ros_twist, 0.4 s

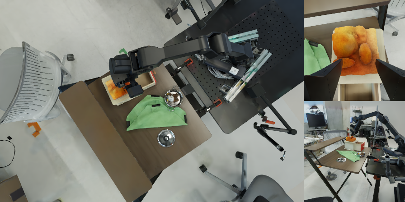R 552 -187 191, 51 -5 -86, -13 -99 -2, 54. Camera 505 -14 985, -2 -4 -100, -85 53 0

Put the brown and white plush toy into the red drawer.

twist: {linear: {x: -0.146, y: 0.187, z: -0.052}, angular: {x: 0.08, y: 0.45, z: -0.43}}
gripper: {position: 0.050}
